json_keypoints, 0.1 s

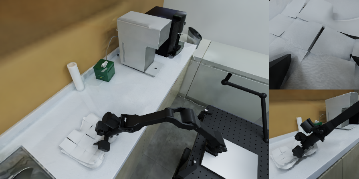R 566 306 23, 67 44 -60, 54 -84 -1, 86. Camera 217 469 760, 36 -57 -74, -84 -54 0
{"arm": {"points": [485.0, 253.1, 94.4, 537.1, 350.2, 23.2, 594.5, 261.1, 22.5]}}

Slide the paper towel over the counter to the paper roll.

{"arm": {"points": [491.4, 241.3, 89.7, 545.1, 336.5, 17.2, 600.1, 245.9, 16.4]}}
